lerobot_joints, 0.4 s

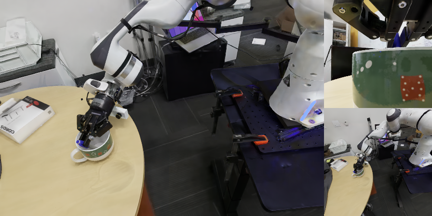R joints -61 81 53 -95 32 142 -132, 689 22 112, 42 87 -27, 90 -44 -1, 18. Camera 421 456 645, 0 -71 -70, -99 9 -10
{"j1.pos": -61.2, "j2.pos": 81.5, "j3.pos": 52.6, "j4.pos": -95.5, "j5.pos": 32.3, "j6.pos": 142.3, "j7.pos": -132.2, "grip.pos": 20}

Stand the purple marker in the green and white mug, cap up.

{"j1.pos": -61.2, "j2.pos": 82.3, "j3.pos": 52.9, "j4.pos": -95.1, "j5.pos": 32.4, "j6.pos": 142.3, "j7.pos": -132.5, "grip.pos": 0}
